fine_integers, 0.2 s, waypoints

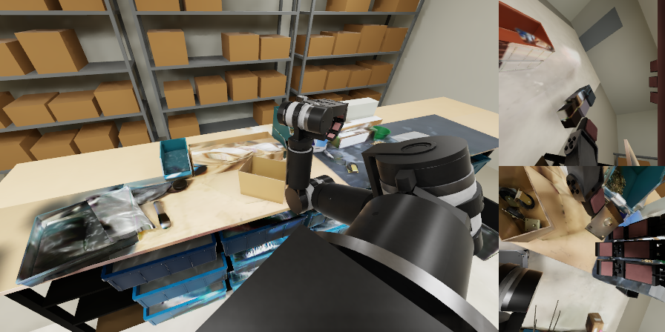R 440 -756 253, 72 -47 -51, -68 -61 -40, 33, tips -26 92 159, -21 146 172, -39 143 127, -37 162 102. L 405 480 60, 94 -1 -34, -12 -94 -32, 122, tips -34 -91 164, 70 -223 214, 65 -250 189, 62 -267 155. Base. Head -44 38. Camera 89 -40 655, 56 -55 -61, -70 -72 1
44043,-75571,25253,23144,-13673,15317,3320,-2586,9185,15891,-2055,14609,17250,-3937,14251,12719,-3731,16179,10179,40477,48005,6034,-23896,4287,-16754,12200,-3406,-9098,16402,7033,-22312,21414,6509,-25003,18858,6182,-26710,15509,0,0,0,-7665,6627

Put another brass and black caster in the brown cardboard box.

48310,-69238,21888,23420,-14183,14992,3245,-2509,9174,15967,-2024,14665,17300,-3931,14268,12734,-3730,16197,10194,40504,47986,6032,-23893,4282,-16749,12200,-3430,-9088,16410,7017,-22309,21413,6479,-24996,18856,6167,-26706,15508,-5,-8,-48,-7665,6627
